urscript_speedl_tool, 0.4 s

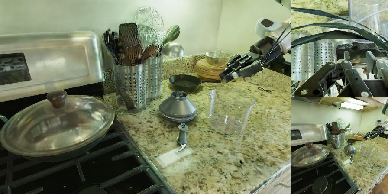R 260 216 566, -80 60 -7, 3 -8 -100, 33. Camera 366, -1 45 89, 100 1 0

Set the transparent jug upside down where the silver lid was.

speedl(in_tool([0.004, 0.000, 0.004, 0.01, 0.00, -0.01]), a=5)
rq_move(157)
